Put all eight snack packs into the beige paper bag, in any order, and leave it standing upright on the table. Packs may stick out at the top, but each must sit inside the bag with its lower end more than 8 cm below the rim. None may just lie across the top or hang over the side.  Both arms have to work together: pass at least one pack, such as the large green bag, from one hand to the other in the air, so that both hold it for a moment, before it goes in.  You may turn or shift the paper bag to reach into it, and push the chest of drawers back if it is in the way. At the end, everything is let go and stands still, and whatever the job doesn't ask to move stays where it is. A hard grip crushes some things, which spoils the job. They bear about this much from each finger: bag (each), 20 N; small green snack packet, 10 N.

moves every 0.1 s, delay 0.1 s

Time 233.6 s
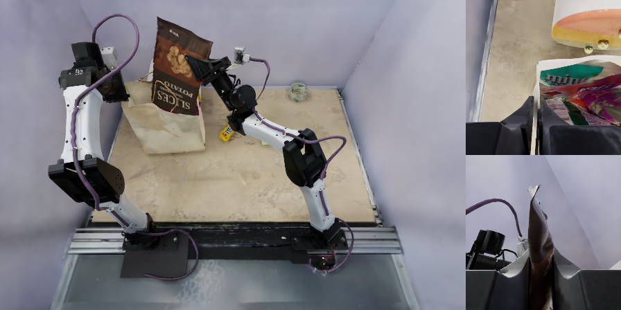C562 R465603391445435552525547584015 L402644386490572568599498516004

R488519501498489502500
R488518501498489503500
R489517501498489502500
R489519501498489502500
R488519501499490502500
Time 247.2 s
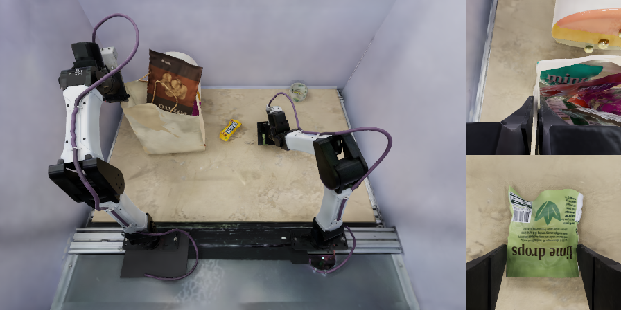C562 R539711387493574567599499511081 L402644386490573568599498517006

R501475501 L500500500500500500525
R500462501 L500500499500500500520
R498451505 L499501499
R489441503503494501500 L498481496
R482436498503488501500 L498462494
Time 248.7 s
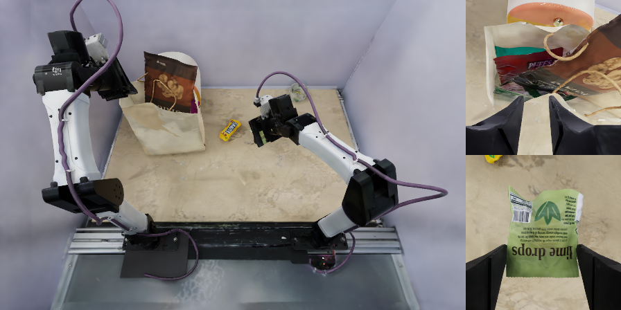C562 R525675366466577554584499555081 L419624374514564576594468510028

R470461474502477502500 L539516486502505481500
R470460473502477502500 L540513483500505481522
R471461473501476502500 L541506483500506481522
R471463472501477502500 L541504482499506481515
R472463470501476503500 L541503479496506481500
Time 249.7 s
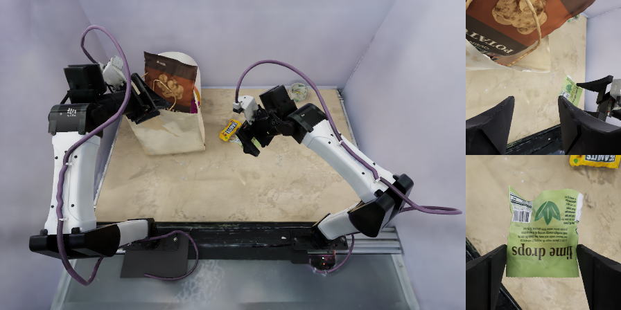C562 R509654344444577531549500587081 L448623355549549572571429500050

R475467466502476504500 L532514478493506481500
R475467465501476504500 L532516479494506481500
R476469467501477503500 L530520481494506482500
R480478477500482503500 L530522479495506481500
R485491488499488502500 L530521479496507480500
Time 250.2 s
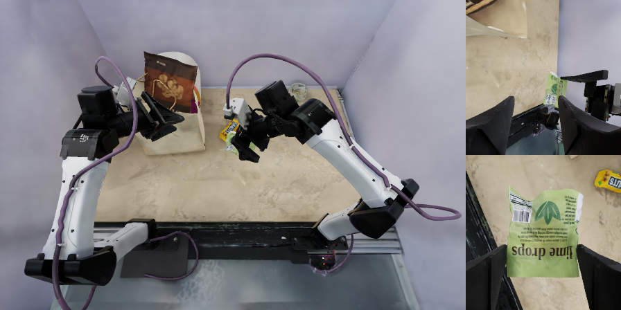C562 R502641332435574520528498596081 L459627344564539566553415500050

R489502496498493500500 L527522481496506482500
R489503499498494500500 L527520480497507481500
R488501501499495501500 L528519480498506480500
R487500501499495501500 L525519482498506482500
R488499501500496502500 L525516482497506482500
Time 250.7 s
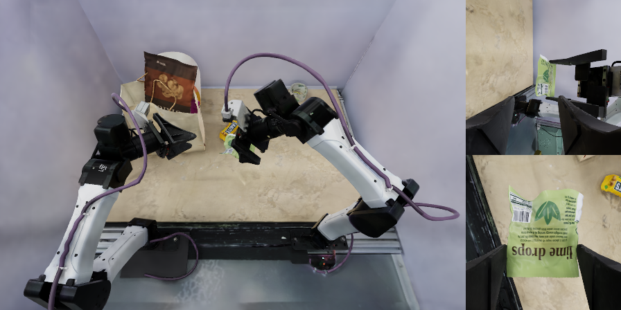C562 R502642331436575516524500597081 L469635332577525559532405499050

R492497500500497502500 L522510486498505482500
R496495499501498502500 L520512487497505483500
R497495501 L515511492497503488500
R499497501 L513508496497502490500
L512508498497501491500
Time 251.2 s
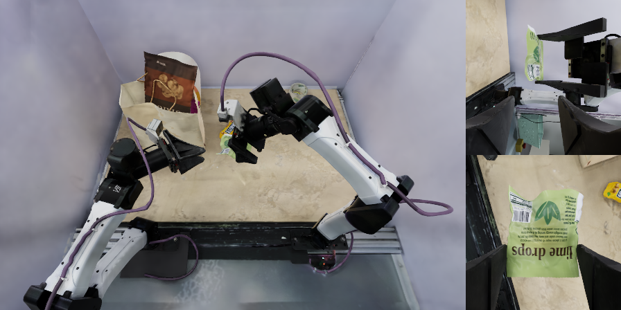C562 R500641331434574514521501598081 L476636324585509552513401497050

L511513500496500492500
L509514502496499494500
L508513504497498495500
L508512505497498496500
L507514505497498496500
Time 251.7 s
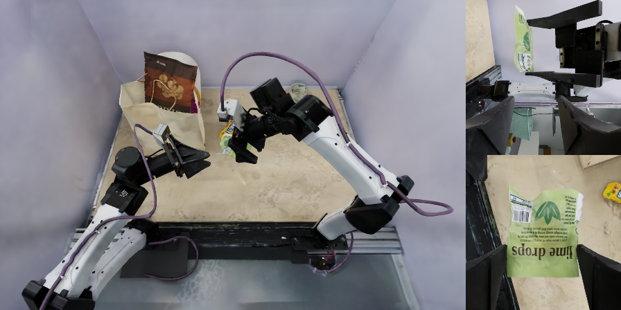C562 R500641331434574514521501598081 L480636320588501548503400497050

L507515505496498496500
L505515507496497498500
L503515508496497500500
L501514509497496501500
L500515509497496502500
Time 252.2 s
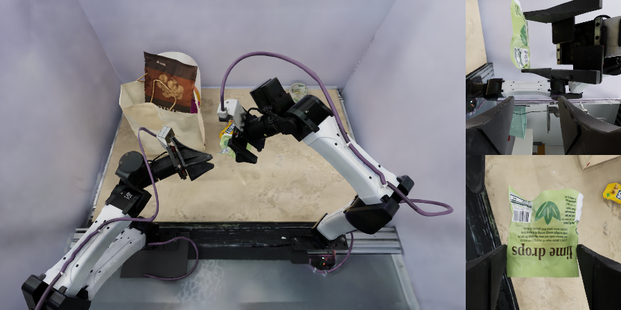C562 R500641331434574514521500598081 L481636319588497547498400498050

L501516509497496502500
L501517509497497502500
L501516508497497502500
L500510506498498502500
L500505504
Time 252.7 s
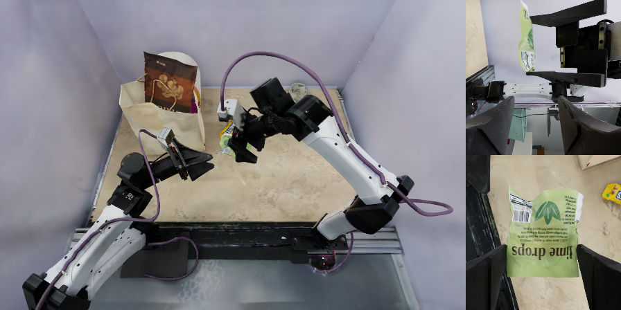C562 R499641331434574514521500598081 L481638321587499549499400499050

L500503502
hold
hold
hold
L511501506500501500500
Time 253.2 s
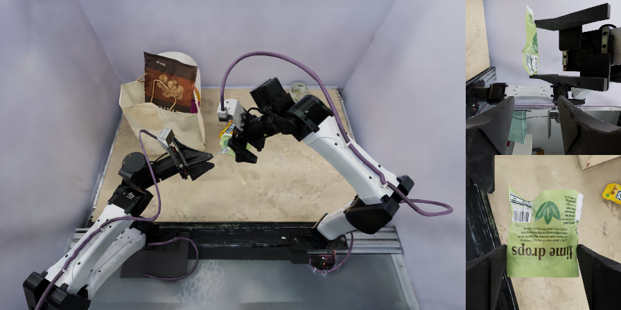C562 R499641331434574514521500598081 L481639321587499550499400500050

L521502512500502499500
L520501511
L520496513
L516487513504499496500
L517480510506500494500
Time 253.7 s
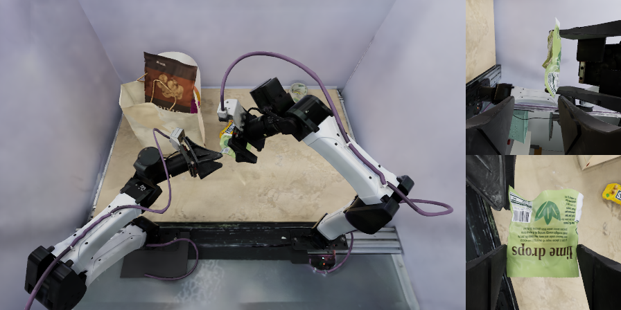C562 R499641331434574514521500598081 L489645325588505548503400505050

L513481509505500495500
L510478509505499494500
R498498498 L509477508504499494500
R498498498 L510479508503500495500
R498498498 L510480507503500495500
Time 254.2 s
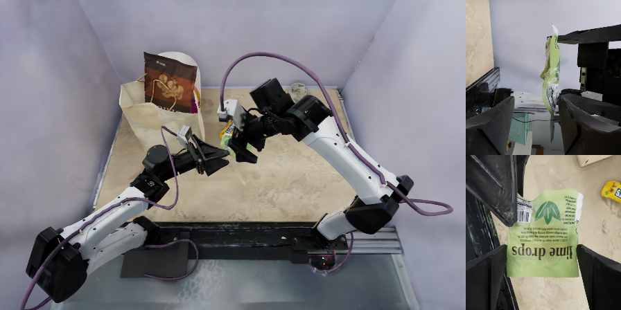C562 R500642332435575515522500597081 L493646328588503547501400503050

R498498498 L510480506502500495500
R498498498 L509481506502500495500
R499498498 L509481506502500495500
R499498499 L507482505502500496500
R499498499 L505482504502500496500
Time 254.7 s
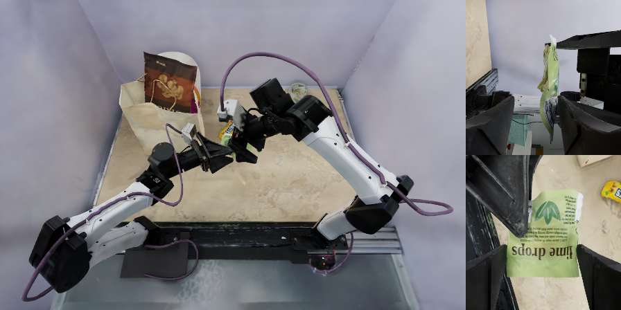C562 R500642331435575515522500598081 L496645330589501546500400502050

R499498499 L503482503501500496500
L502483502501500496474
L502483502501500496474
L502485502501500497482
L501493501
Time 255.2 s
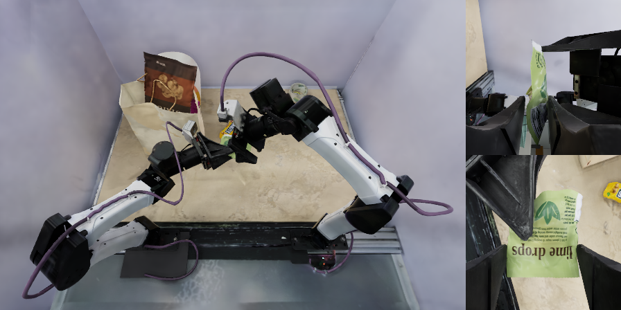C562 R500642331434574514521501598081 L497642330589498546498400500025

L501495500
L500497500
hold
L500499500500500500493
L500500500500500500493
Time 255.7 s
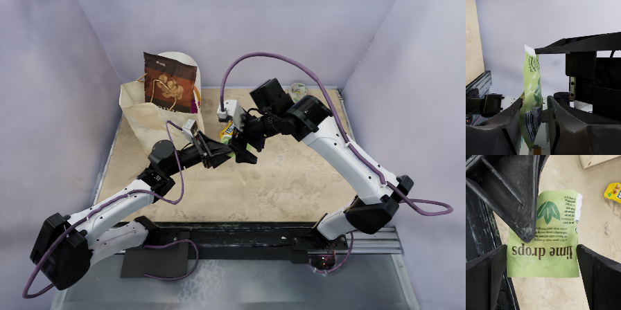C562 R499642331434574513521501598081 L497641330589498546497400501023

L500499499500500500495
hold
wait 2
L500500499500500500494
L500500499500500500494
L500500499500500500495
